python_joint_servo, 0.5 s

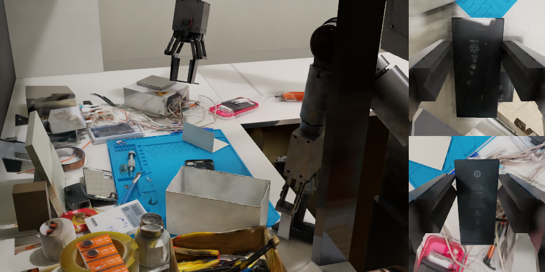R joints 21 34 -29 -85 110 58 -13, 457 -359 132, 22 26 -94, 78 -62 1, 38. L joints 43 113 -69 -82 -4 123 -2, 365 177 12, 8 -8 -99, -74 -67 -1, 45. Camera 717 917 561, -22 -88 -42, -97 24 0
right.servo_j([0.370, 0.599, -0.503, -1.480, 1.922, 1.012, -0.221])
right.gripper.move(0.038)
left.servo_j([0.749, 1.976, -1.202, -1.428, -0.076, 2.150, -0.035])
left.gripper.move(0.045)

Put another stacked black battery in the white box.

right.gripper.move(0.032)
left.servo_j([0.761, 1.983, -1.032, -1.611, -0.049, 2.262, -0.172])
left.gripper.move(0.038)
